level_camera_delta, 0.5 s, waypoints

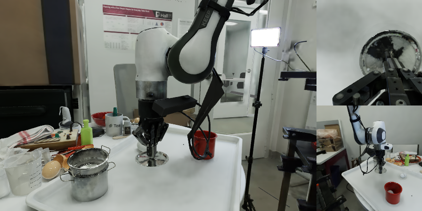R -17 249 526, 1 100 1, -71 1 -71, 3. Camera 323, 0 20 98, 100 -1 0

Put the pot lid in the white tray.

R496534508499493501497
